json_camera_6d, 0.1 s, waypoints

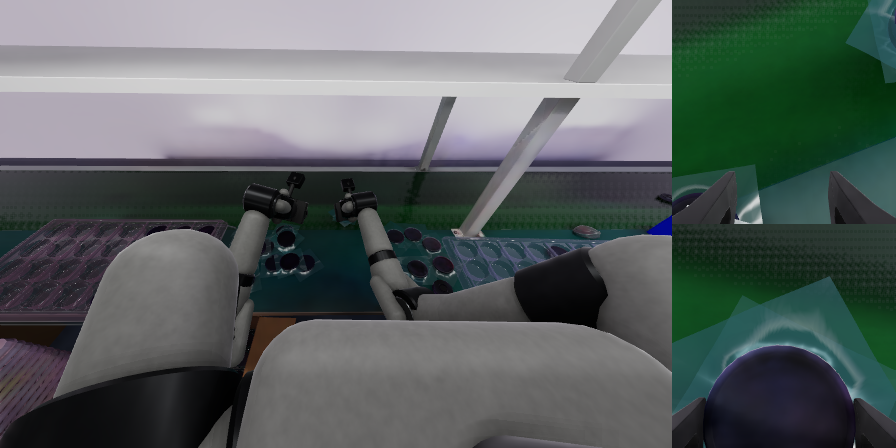R 41 -46 776, -16 3 99, 97 -16 16, 62. L -120 -39 667, 22 6 97, 94 26 -23, 40. Base. Camera 556, 1 -69 -72
{"right": {"position": [0.041, -0.046, 0.776], "rotation": [-0.164, -0.986, 0.005, 0.973, -0.161, 0.163], "gripper": 0.062}, "left": {"position": [-0.120, -0.039, 0.667], "rotation": [0.263, -0.965, 0.000, 0.940, 0.256, -0.226], "gripper": 0.040}, "base": [0.000, 0.000, 0.000]}

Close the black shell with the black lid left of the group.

{"right": {"position": [0.041, -0.051, 0.778], "rotation": [-0.164, -0.986, 0.013, 0.974, -0.160, 0.158], "gripper": 0.051}, "left": {"position": [-0.120, -0.038, 0.667], "rotation": [0.264, -0.964, 0.005, 0.940, 0.256, -0.225], "gripper": 0.040}, "base": [0.000, 0.000, 0.000]}
